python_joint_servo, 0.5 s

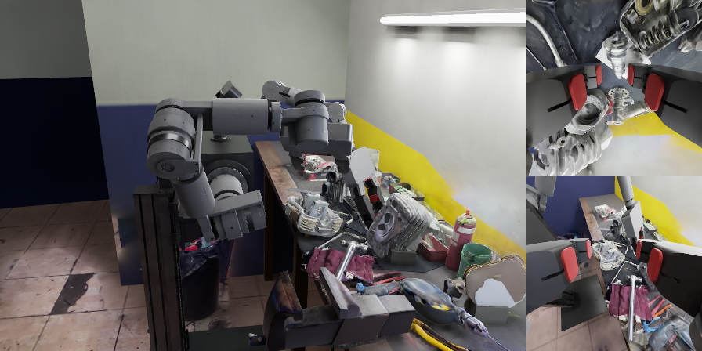R joints 102 61 79 100 24 75 -81, 375 -161 319, 31 76 -58, 92 -38 0, 106. L joints -49 98 64 -64 0 -49 22, 654 -3 23, 32 -35 -88, 73 68 0, 64. Torso joints 580. Base. Head 0 45. Camera 21 -1324 724, 14 93 -34, 99 -15 0
right.servo_j([1.785, 1.066, 1.383, 1.747, 0.414, 1.303, -1.418])
right.gripper.move(0.106)
left.servo_j([-0.849, 1.707, 1.110, -1.124, 0.000, -0.857, 0.387])
left.gripper.move(0.064)
torso.move(0.580)
base.move(0.000, 0.000, 0.000)
head.move(0.000, 0.786)

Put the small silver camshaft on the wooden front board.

left.servo_j([-0.844, 1.701, 1.094, -1.132, 0.034, -0.840, 0.369])
left.gripper.move(0.020)
